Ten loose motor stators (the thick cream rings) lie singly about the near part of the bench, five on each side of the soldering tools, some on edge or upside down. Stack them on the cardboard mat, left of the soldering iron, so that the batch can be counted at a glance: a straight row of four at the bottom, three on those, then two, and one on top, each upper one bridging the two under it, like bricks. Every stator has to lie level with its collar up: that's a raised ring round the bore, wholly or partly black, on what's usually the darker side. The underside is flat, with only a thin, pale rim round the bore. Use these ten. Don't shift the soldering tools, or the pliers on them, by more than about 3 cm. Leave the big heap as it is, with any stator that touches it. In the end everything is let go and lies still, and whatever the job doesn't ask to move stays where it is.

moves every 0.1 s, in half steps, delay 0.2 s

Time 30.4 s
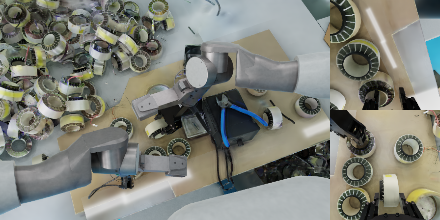C568 R497695316460590482459500591038e600620313 L475703282499600500497500400036e406607254

R502472501 L500474500
R497450501490506503490 L501444520508498494500
R496438501482510504490 L501424539517494487500
R494444504465522509490 L503410573528488476500
R493456502449532511490 L505406599533482467500e460486428
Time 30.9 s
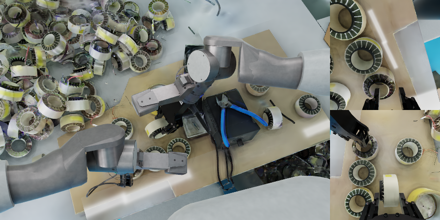C568 R497689315459589478461505592038e602619313 L475696285502600503498503400036e405604251

R497466501436540511490 L506396606527478472500e479482458
R497464497430542511490e518554473 L508390603518476479500
R496464499430544511490e520558467 L518388587503478492500
R494464494427544514490 L522390569488478504500
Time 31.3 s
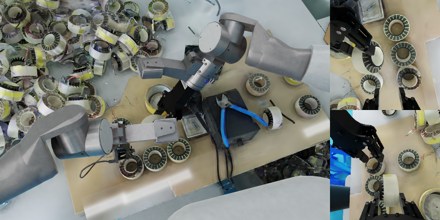C568 R495679314446572457480539590038e605623310 L477677302519596522513519403036e400599243

R498466495428542512490 L531392549477480517500
R499468497428542512490 L531398537469480527500e628330580
R497466497429542513490 L520426526475488527500
R498468493430542511490 L502448524485490524500
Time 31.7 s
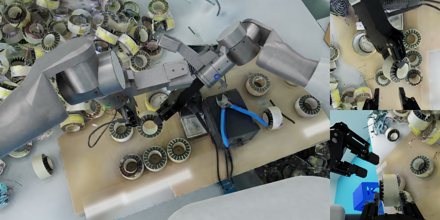C568 R494670312425540447499579562038e609633303 L483657312513599510527506404036e411586255

R500470489435538511490 L499478508492494512500
R500474489438534512490 L499492508e527464495
R501484492457524508490 L497500501e517468489
R503492492473514503490 L492498504
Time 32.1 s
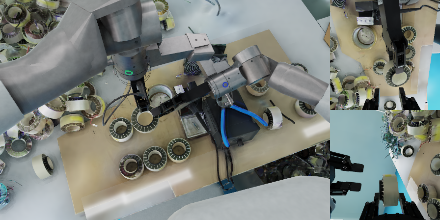C568 R493662312409509460502599517038e616639293 L486648315501600500532500405036e427567262

R501494496489506502490 L495498502
hold
hold
R498496499
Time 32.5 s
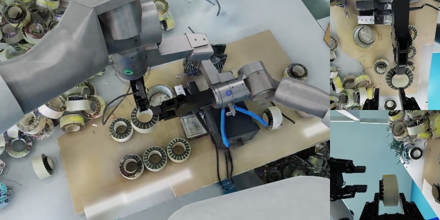C568 R493660311405500468500600500038e620640289 L485648315499600501532501405036e429563260

R498496499
hold
hold
hold
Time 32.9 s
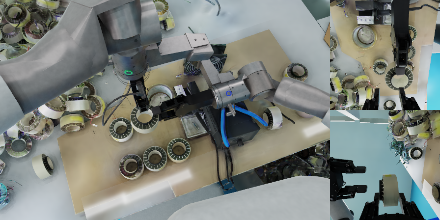C568 R493660311405500468500600500038e620640289 L485648315500600500532500405036e429563260

L500514500
L500526500
L502540494
L502544494e508502507
L503542492e514492503
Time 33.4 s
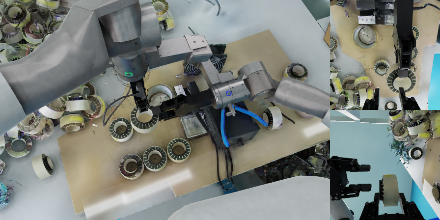C568 R493660311405500468500600500038e620640289 L485651316499600501532501405036e429565261

L494532498
L499522497
L502518494
L502512494e515484499
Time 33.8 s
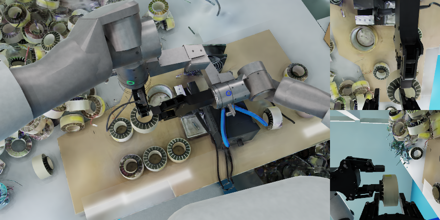C568 R493660311405500468500600500038e620640289 L485658315500600501532501405036e430565262

L501506496e516480497
L495500502
hold
hold
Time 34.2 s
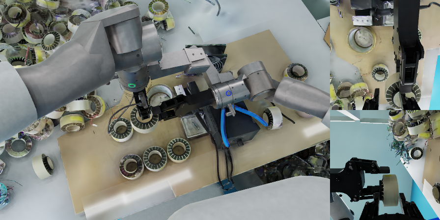C568 R493660311405500468500600500038e620640289 L485660315500600500532500405036e432564262

L501500498498500499464
L500500500498500499464
L500500500500500500476
L500500500500500500484
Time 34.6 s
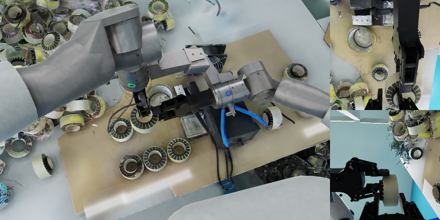C568 R493660311405500468500600500038e620640289 L485660315500600500532500405021e432564262

L500500500500500500484
L500500500500500500484
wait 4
R500500500500500500515
R500500500500500500515
R500500500500500500513
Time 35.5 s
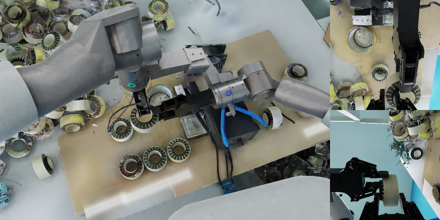C568 R493660311405500468500600500038e620640289 L485660315500600500532500405017e432564262

R501504503
R501504503
R501504503
hold
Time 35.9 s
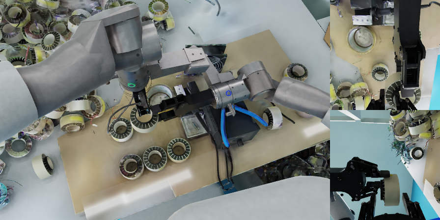C568 R493660311405500468500600500051e620640289 L485660315500600500532500405017e432563262

R513502505 L489500496
R524502509 L477500492
R556508527510498497500 L449510477e478478467
R583512542520496497500 L430522464e464478453
R597520567543494492500 L423548449
R600528576559492489500 L434572440
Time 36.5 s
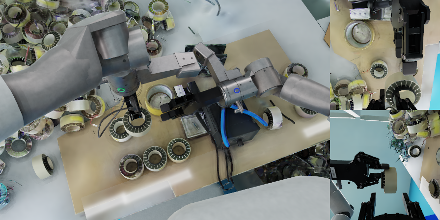C568 R500660313406501466500600504051e622637289 L479661312501600500532500405017e428563259

R604528584567494484500 L443592427
R608534583569494478500 L445602421
R612532578566496475500 L451596423
R613534575560500470500 L455588429
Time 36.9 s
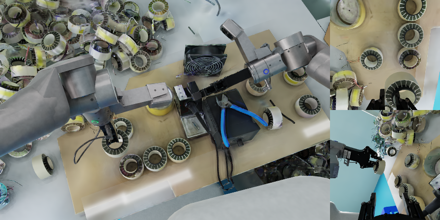C568 R521667327410525465507589546051e627629289 L465676301499600501532502405017e417567252

R619534566553502466500 L470562449
R618532557548502462500 L481542464e468540482
R620534551541502457500 L493518485e477532487
R621534548536502453500e523468470 L503508491
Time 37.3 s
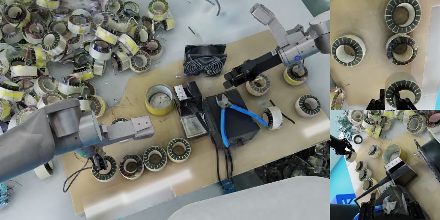C568 R544675342420557482524559577051e634619285 L457690290499600500532501405017e409575248

R623534542529500449500e517478476 L505500498
R621536535523500447500
R622534527516496444500
R625532526511494440500 Le491512495
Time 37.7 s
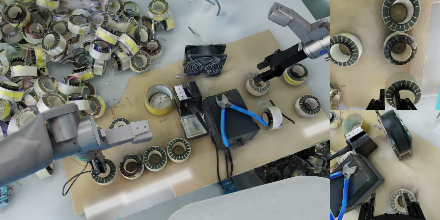C568 R569683351445584499539527588051e638613281 L457692289500600500532500405017e407578247

R613528522503490444500 Le489514494
R601526515498488446500
R566518511496492463500
R536510507497494478500
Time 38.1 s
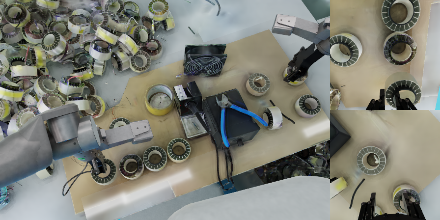C568 R595690356485599502540504592051e637612282 L457692289500600500532500405017e406580247

R516504504499496491500
R504502499
hold
hold
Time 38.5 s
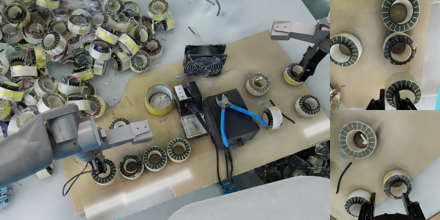C568 R602692357500600501536500593051e636614285 L457692289500600500532500405017e406580247

hold
R504512499499500497486 L500512500
R505524498499500497486 L498524499
R501538496498500499490 L497536501
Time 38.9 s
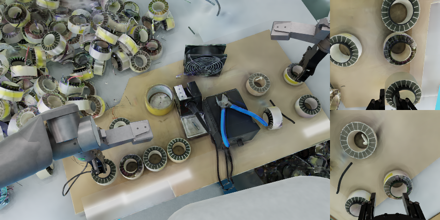C568 R602692357500600501536500593049e636614285 L457692289500600500532500405017e406580247

R500544494 L497540501
R500538494 L498536499
R499532496 L500532500e494530504
R499522497 L500522500e493526502
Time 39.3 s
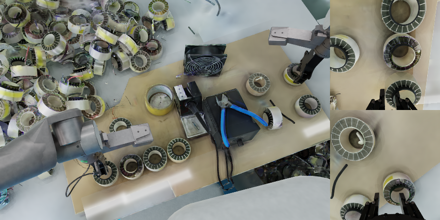C568 R603699357500600500537500593038e635616285 L457699289500600500532500405017e406584249

R499518497e499494504 L501516498
R499510497e501490504 L499506502
L499502504
R501496504 L499500504
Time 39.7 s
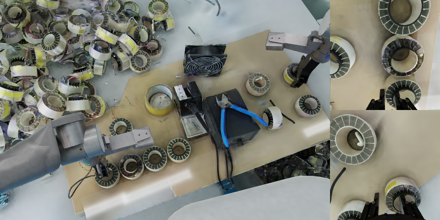C568 R603703356500600499536501593038e634616286 L457703288500600499532499405017e405588250

L499500504
L499500504
hold
hold
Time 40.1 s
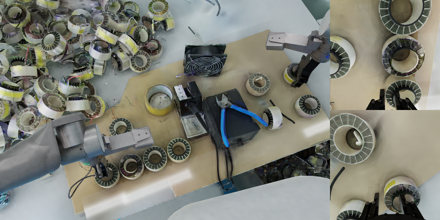C568 R603703356500600500536500593038e634616286 L457703288500600500532500405017e405588250

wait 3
R501500498500500500463 L500500500502502501521
R501500498500500500463 L500500500502502501521
R500500500500500500476 L501500496500500500518
R502500501500500500484
R502500501500500500484
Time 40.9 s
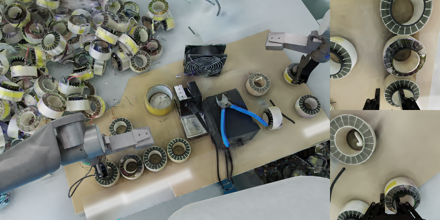C568 R603703356500600500536500593017e634616286 L457703289500600501531501405035e405588250

R502500501500500500484
hold
R500486500 L500488500
R500472500 L500476500
R482436498502496505490 L492458504500508500500
R463410495505490510490 L484446503502518501500
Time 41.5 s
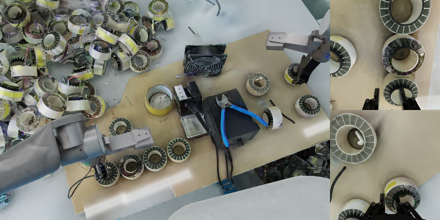C568 R603702356500600499536501593017e635615286 L457701288500600500532500405036e405587249

R428406487510478519490 L458454504503538503500
R402418476512468526490 L442470501504556506500e488460451
R384440463512462526490 L422478498503566510500e479476439
R381454459513462524490 L422482493502572507500
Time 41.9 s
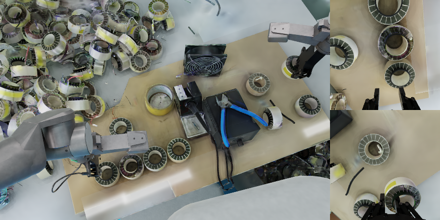C568 R593687353490600502526501597017e637611283 L452693289499600502510502401036e405578243

R375464451514460520490 L417480496504574508500
R378464448515460516490 L412478496503574510500
R377464441515460512490 L418480498504572508500
R376462438516460510490 L417480500504572506500e469550410
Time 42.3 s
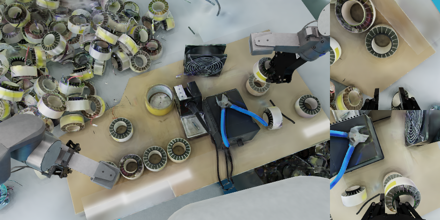C568 R569678344474596506500494600017e638609281 L436689288495600506456503410036e400577230

R374462436515460505490 L424482498504566506500e478548420
R378462433515460501490 L431482503504560506500
R376460426513458498490 L454486503503540503500
R376460424512458496490 L467490503503524503500e494532470
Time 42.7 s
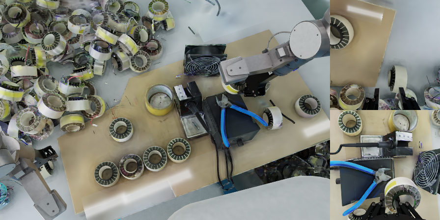C568 R546671332469595507474484595017e634612287 L421686288494599511416501445036e394585213

R378460420510458491490 L485496501502512501500e493534478
R379460416509458486490 L494500500
R384474416511458483490
R387490417512458479490
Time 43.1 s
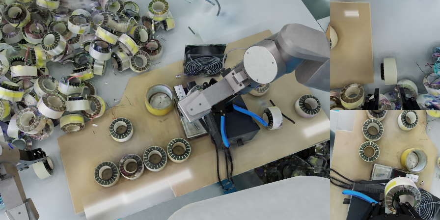C568 R522665316473596504448482583017e618615303 L416684288495599514408501460036e393590208

R392530410505458474490 Le498522495
R395558409502458471490 Le496528494
R418576422499466472490e330484513
R438580437499474478490e363496496
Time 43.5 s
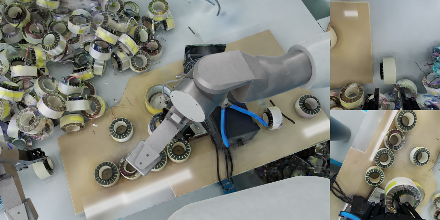C568 R500667299487599502424489565017e587604319 L415684288495599514408501460036e393592207

R465562468500486487490
R485542484499494496490
R496520494
R499506496e494490500 Le499514497
